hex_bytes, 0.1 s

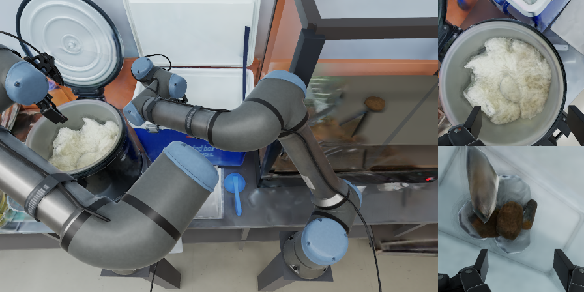R -185 895 749, 25 96 16, 83 -30 46, 69. L -488 606 519, 1 97 26, 63 20 -75, 87. Camera 1159, 0 84 54, 100 1 0

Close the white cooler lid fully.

7CE81D6E58597937ED38180080080080080080000C
